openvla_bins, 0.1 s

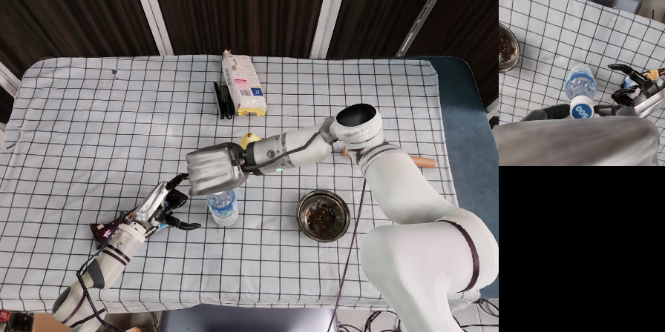R -65 38 673, 1 40 92, -96 25 -10, 29, tips -12 94 118, -26 120 141, -27 81 82, -41 82 70, -57 80 61. L -120 85 775, 97 6 24, -4 -92 39, 97, tips -17 64 141, -9 150 147, 9 80 90, 27 80 84, 43 78 76. Camera 856, -1 -40 -92

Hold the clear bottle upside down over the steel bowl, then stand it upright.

127 127 127 128 127 128 0 128 128 128 128 128 128 128 128 128 128 128 128 128 128 128 128 128 128 128 128 128 255 128 128 128 128 128 128 128 128 128 128 128 128 128 128 128
